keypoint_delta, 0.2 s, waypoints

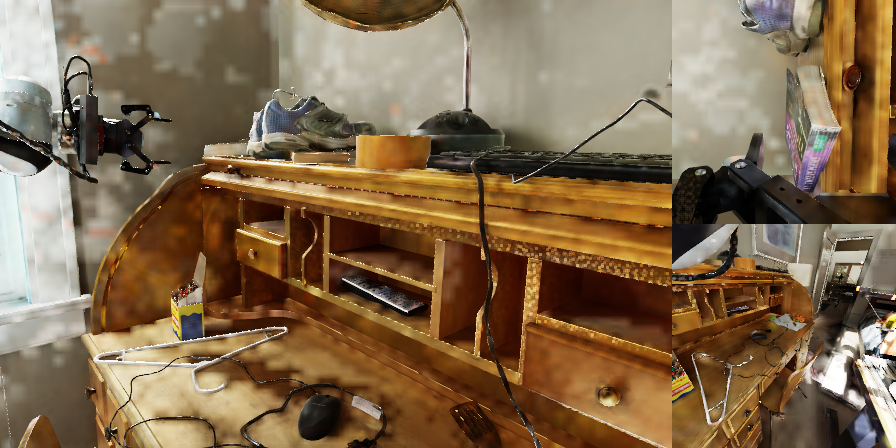R -372 7 1025, 91 6 42, -5 100 -3, 85. Camera 461, 0 18 98, 100 -1 0

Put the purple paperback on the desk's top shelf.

R497502498497498503498498503
